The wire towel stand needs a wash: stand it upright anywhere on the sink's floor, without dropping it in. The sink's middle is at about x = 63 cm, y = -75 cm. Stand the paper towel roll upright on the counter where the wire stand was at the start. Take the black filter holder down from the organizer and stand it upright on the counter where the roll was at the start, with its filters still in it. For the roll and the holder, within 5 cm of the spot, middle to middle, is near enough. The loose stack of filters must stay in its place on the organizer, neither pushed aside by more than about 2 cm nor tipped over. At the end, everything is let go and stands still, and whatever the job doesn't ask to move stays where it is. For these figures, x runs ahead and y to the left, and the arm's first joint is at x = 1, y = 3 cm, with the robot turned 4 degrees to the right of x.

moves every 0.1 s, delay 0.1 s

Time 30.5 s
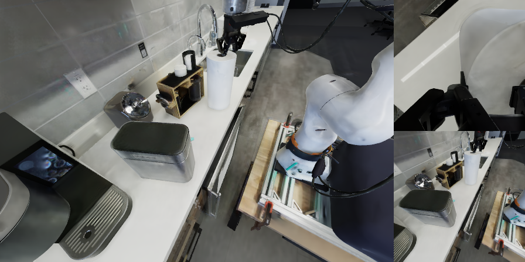C549 R535572422500600500408500460038e626494343

R501472499
R499459498
R498461497
R497467497
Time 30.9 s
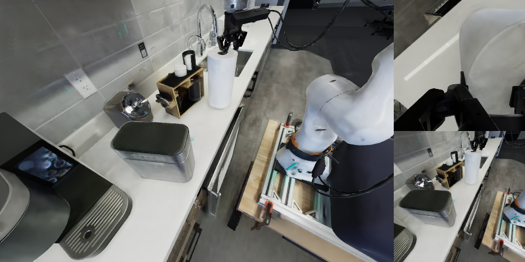C549 R536567423501600501408501460038e626494343

R497478496
R498484495
R498486495
R498486495
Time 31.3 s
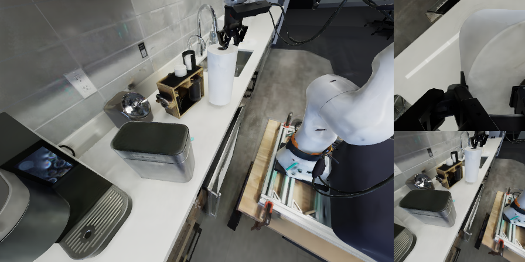C549 R536565423501600502408502460038e626494342

R497487495
R496490495
R495495495
R496498495
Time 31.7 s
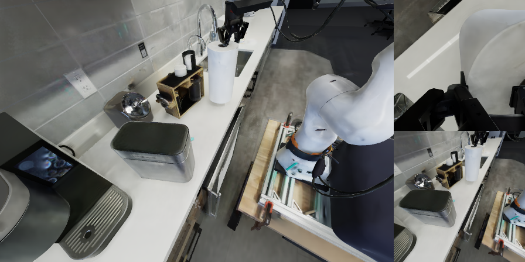C549 R536562423501600501408501460038e626494342

R497501495
R498501497
R499501498
hold
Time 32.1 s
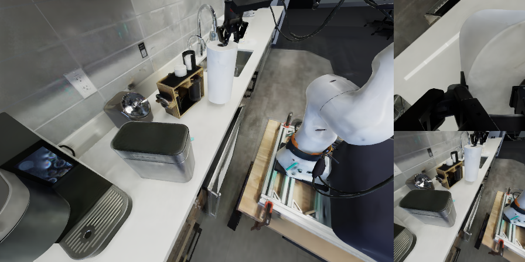C549 R535561422500600500408500460038e626494342

hold
hold
hold
hold
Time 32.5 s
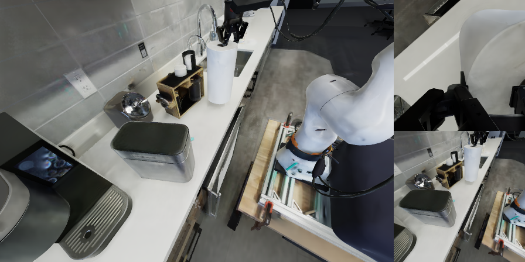C549 R535562422500600500408500460038e626494342

hold
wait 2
R495501486
R491500472500499500490
R489500468
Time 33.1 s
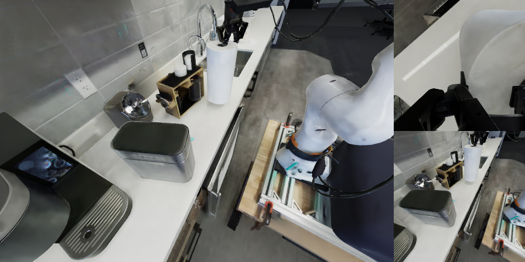C549 R534562419500600499409500458038e627494342

R487499460500499500490
R486498457
R485498454500500500490
R482499453
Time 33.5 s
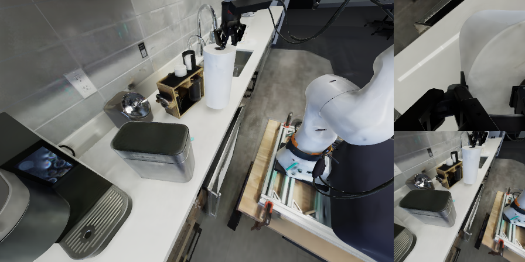C549 R529561407500600499411500455038e630495341

R480499453501500500490
R479500454
R477500456501500499490
R475500458501500499490
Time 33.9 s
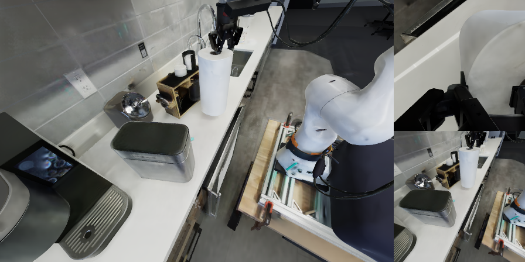C549 R523560394500600499412499453038e631495341

R474500460501500499490
R471500462501500499490
R468501465501500499490e479492492
R465502467501500499490e473491492
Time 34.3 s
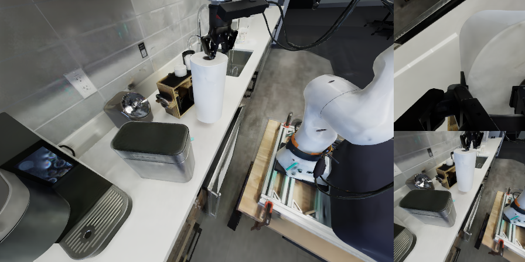C549 R516558381499600499414498450038e629494340

R461504471
R456504474502501498490
R452503476502501499490
R449502478
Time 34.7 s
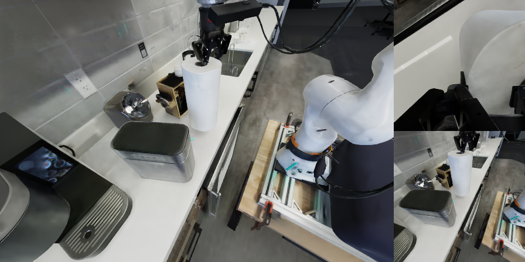C549 R506558369499600498416498446038e623492339

R446502480502501499490
R445502482
R442503488502501499490
R440503492
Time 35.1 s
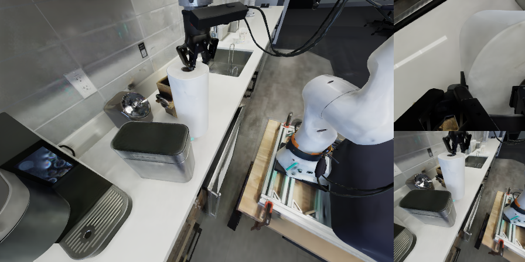C549 R496558362499600498417498445038e614491338

R438504496502502498490
R443514501502502498490
R449522505
R458527508502501499490
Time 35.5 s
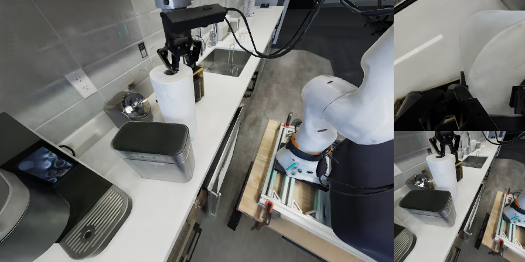C549 R483558358499600499417499444038e603490336

R469528509
R479527509
R486524509
R490520509
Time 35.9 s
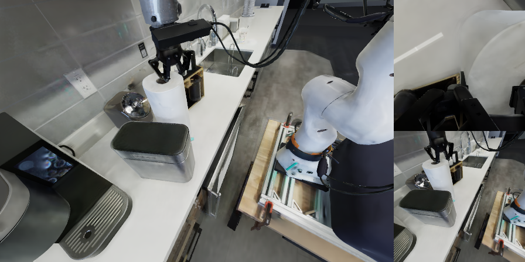C549 R477564359500600500417500444038e596490335

R492520508
R493520507
R493521507
R493520507
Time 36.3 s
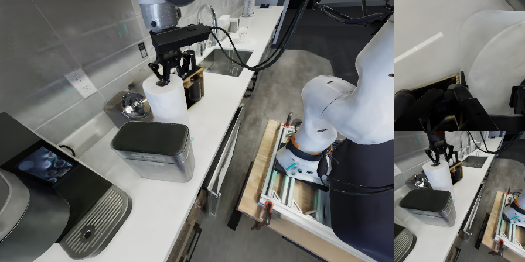C549 R477567359500600500417500444038e595490335

R493521507
R493521507
R493519507
R493517507
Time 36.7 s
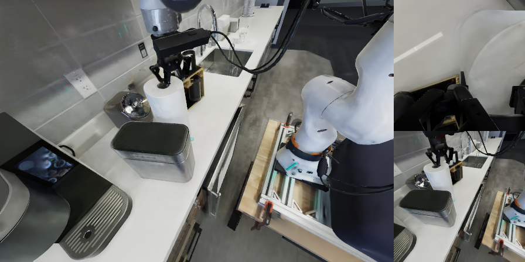C549 R477569359500600500417500444038e595491335

R493514507
R493513507
R494512507500500499539
R496508506500500499539
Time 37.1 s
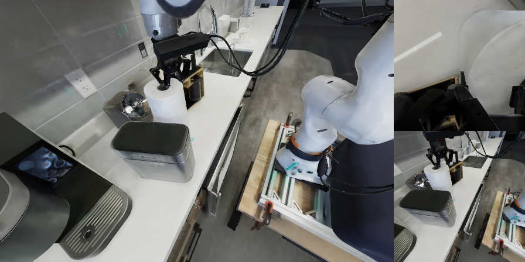C549 R476571360500600500417500445038e594491335

R497504504500500499539
R498499502500500500531
R499497500500500500518
R500498499500500500505
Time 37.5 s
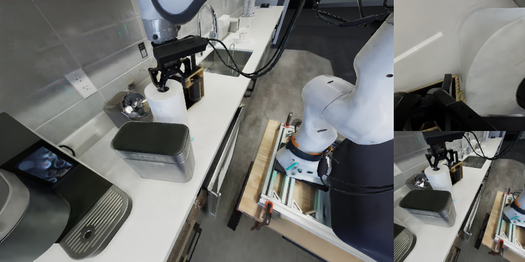C549 R475572361500600500417500445076e592491335

hold
hold
hold
hold
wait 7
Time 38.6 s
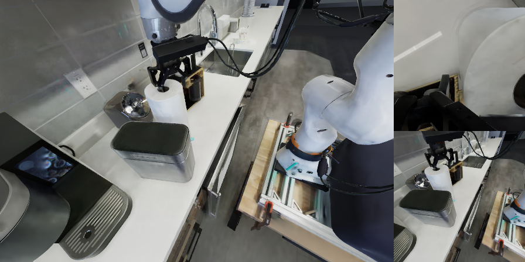C549 R475572360500600500417500444076e592491335

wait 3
R500490500
R500480500
R501462505501501501500
R501447510502501502500
R504454525504502503500
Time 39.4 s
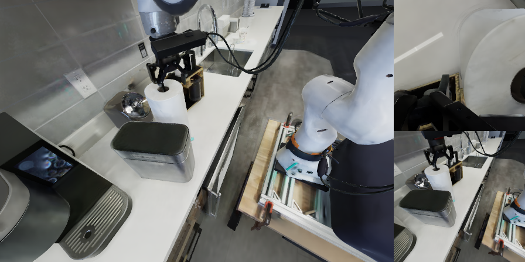C549 R475566361500600500417500445076e593491335

R507467538506503504500
R511482549508503504500
R511493541508502502500
R509497542509501503500
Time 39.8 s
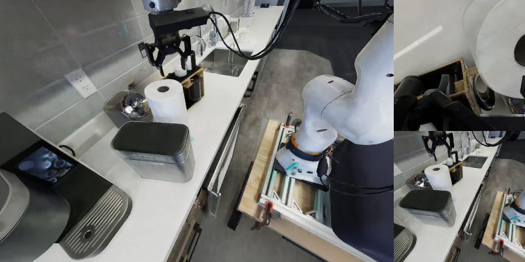C549 R476558371497600503414499448076e594491336

R508499544510501504500
R508501550511501505500
R509501540509501505500
R510501541509501505509
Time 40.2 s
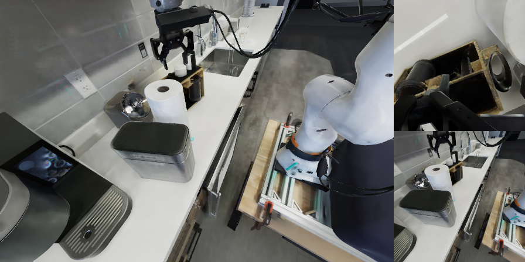C549 R477558383495599509413500451076e595491336

R511499542510501506509
R512498548511501506509
R511498537509501505500
R511499538509501505500
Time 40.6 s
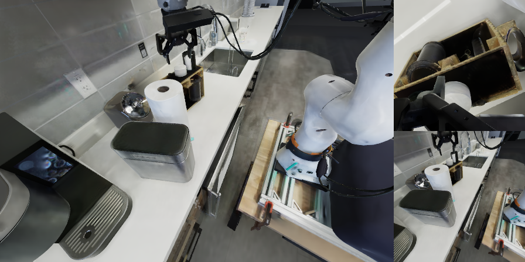C549 R479558395492598516411500454085e597491337

R511498541510501505500
R511499547512501506500
R510499537510501505500
R510499537509501505500
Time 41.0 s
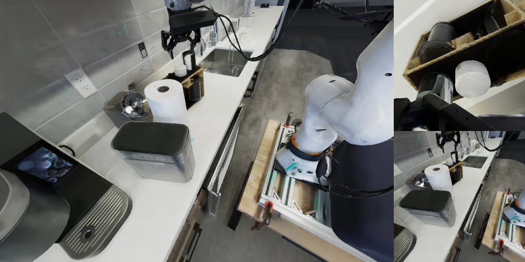C549 R481559406489596524410500457085e598491338

R510499539509501504500
R511498543510501504500
R509499537509500504500
R507500533508499503500
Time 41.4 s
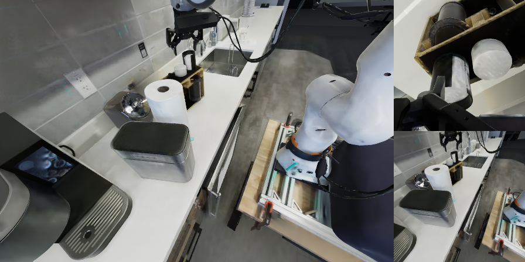C549 R484559417486595530408500460085e599491339

R505500529508499502500
R504500527507499502500
R503500525507499502500
R502500523506499501500
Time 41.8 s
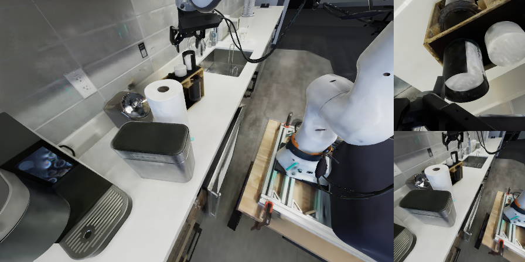C549 R485559424485593533408499461085e599491340

R502501521506498501500
R501500519506498500500
R500500518506498500500
R500500518506499500500
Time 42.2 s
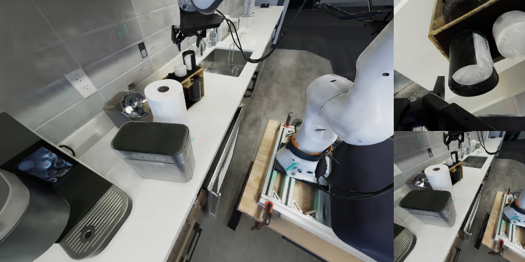C549 R486559427484593534408499461085e598491340

R500500518506499501500
R499499516506498500500
R499499513505498500500
R499498510505498500500
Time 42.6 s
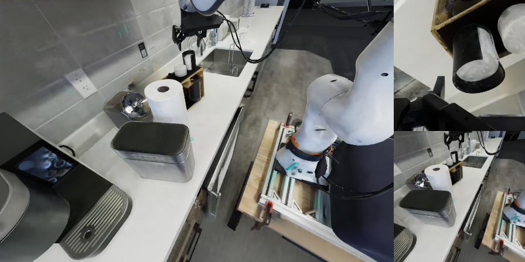C549 R487560430484592535408499462085e598491340

R498498509505498500500
R498498509505498500500
R498498508505498500500
R499499506503499500500
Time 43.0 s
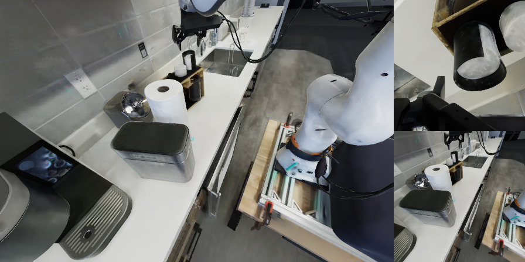C549 R486559431484591538408500461085e598491340

R499500503
hold
hold
hold
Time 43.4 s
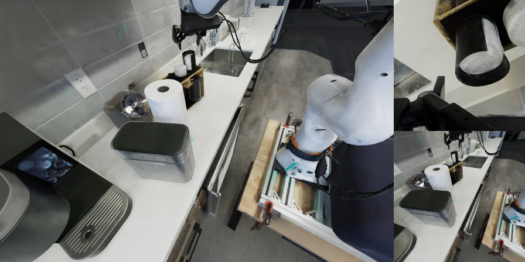C549 R486559432484591538408500460085e597491340

hold
hold
hold
hold
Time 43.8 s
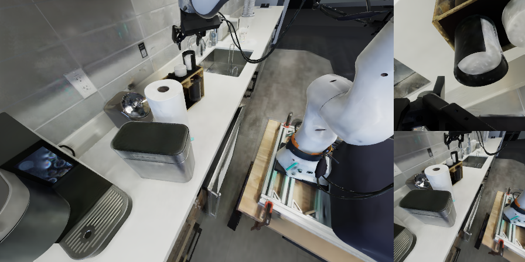C549 R486559432484591538408500460085e597491340

hold
R502510502
R504521505
R502529509
R499533512
R496530512
R494527512
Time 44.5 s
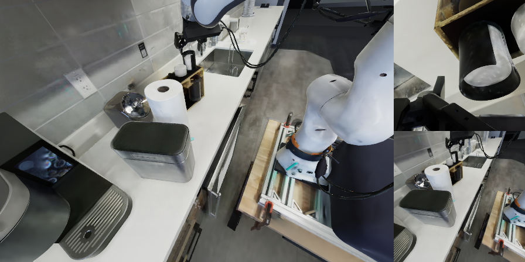C549 R487568434484591539408500460085e595491341

R494518509
R496512506
R497505503
R498502502
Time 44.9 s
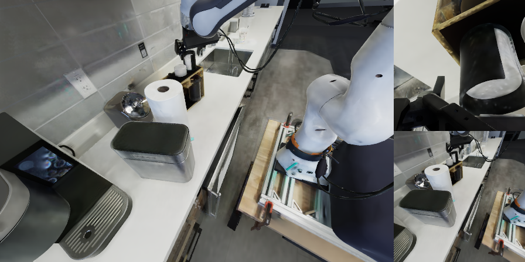C549 R486572436485590540408502460085e592492341

R498500501
R498500501
R498500501
R498500501
R498500501499500501460
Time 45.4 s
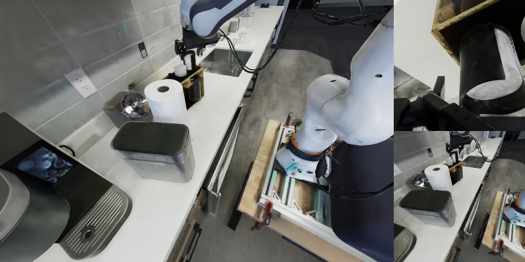C549 R486572436484591539408501460085e592492341

R498500501499500501460
R498500500500500500460
R499501500500500500460
R499501500500500500460
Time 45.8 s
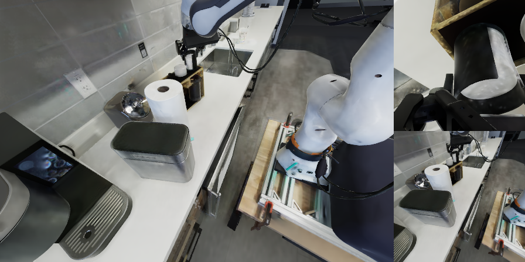C549 R485572437483591539408500460068e592492341

R499501500500500500460
hold
hold
hold
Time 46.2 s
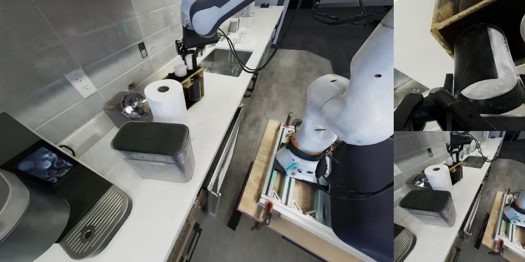C549 R485572437483591539408500460068e592492341

hold
R499491500
R499481500
R500465500
R501450500
R503457499
R505468498
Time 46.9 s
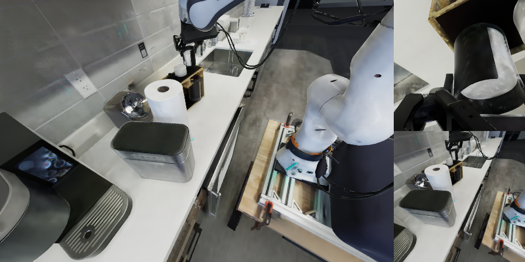C549 R483564438483590539408500460068e592492341

R507482496
R508489495
R508491495
R508491495
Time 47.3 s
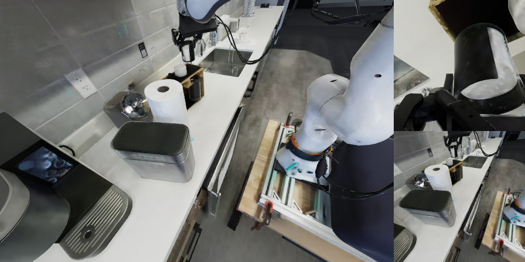C549 R483562438483590539408500460068e592492341

R507491495
R505492496
R503495497
R501499498
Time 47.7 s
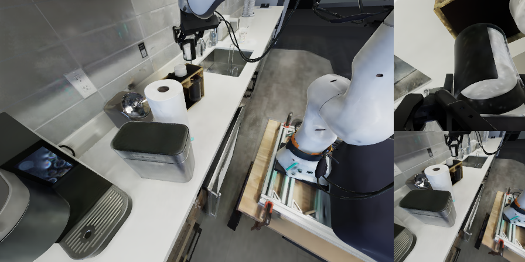C549 R485559437483591538408499460068e594491341

R499502499
R499503500
R500504500
R500504501
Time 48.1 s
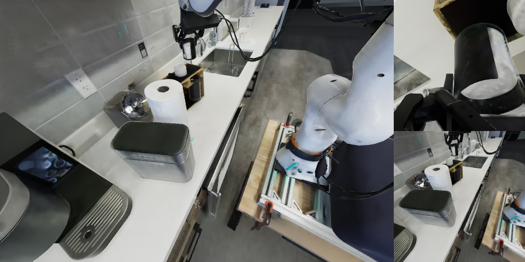C549 R485559436483591538408499460068e594491341

R501503502
R500502502
R500500503
R500500503
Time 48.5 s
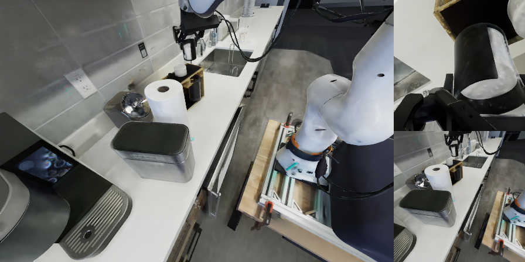C549 R485560436483591538408500460068e594491341

R500500503
R499500503
R499500502
R498500502
R498500502
R511500494
R524499486
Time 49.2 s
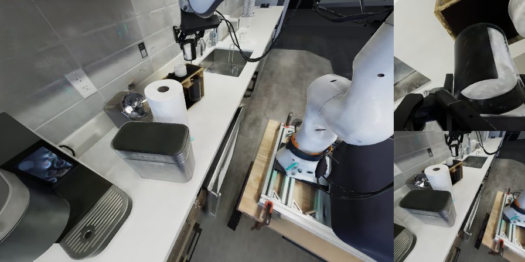C549 R486560436484591538408500460068e596491341

R528499481
R536498472
R542497466
R547498462
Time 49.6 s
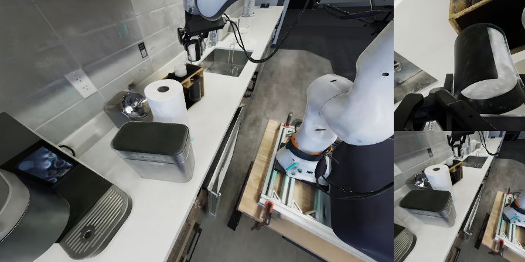C549 R493560434485590540408502460068e603491340

R538498468
R540501468
R543503469
R547506468
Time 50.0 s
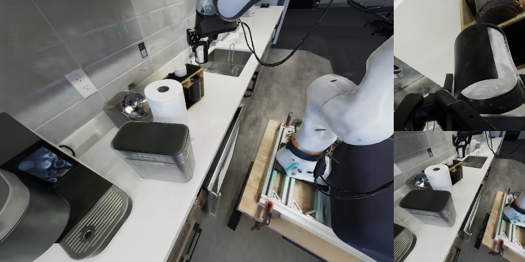C549 R502561427483590539409500459068e616491339

R539504474
R538511476
R537518478
R539525478
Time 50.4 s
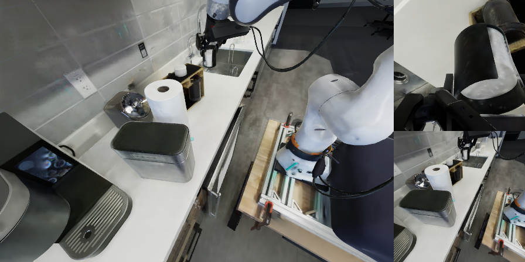C549 R512566422483591538409500459068e627493336

R533533482
R526537486
R521541490e509502485
R515529494e505501488
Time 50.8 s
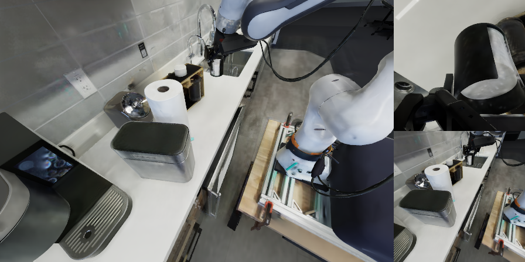C549 R519577418484591538409501459068e632494334

R512530498
R509532502
R507539504
R506532505
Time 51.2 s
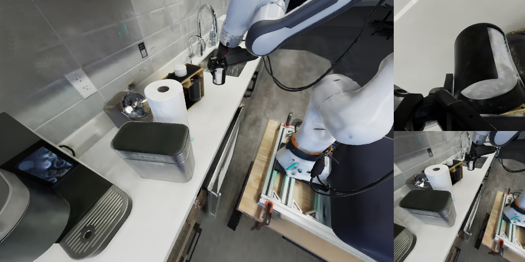C549 R522587417482591538409499459068e631494333

R505535507
R504537508
R504543509
R505534508
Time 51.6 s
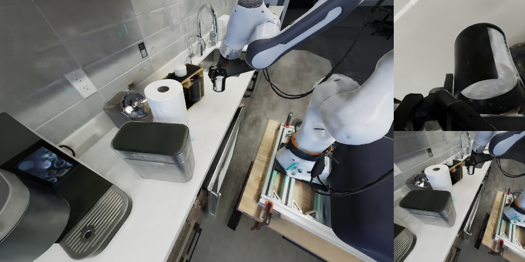C549 R522598417482591538409499458068e625492335

R505536508
R504533508
R504532508
R504524507
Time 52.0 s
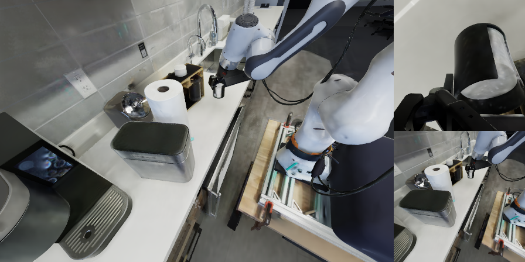C549 R523609418482591538409499458068e617491337

R504521506
R504518506
R504516506
R504513506
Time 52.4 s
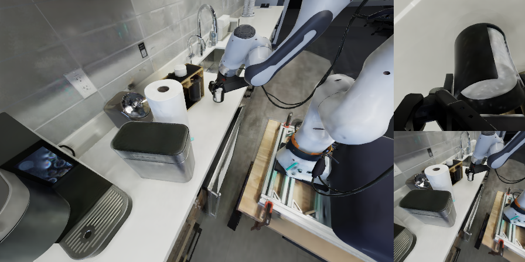C549 R523615418483591538409500458068e610490339

R504512505
R504510505
R504509505
R504507506
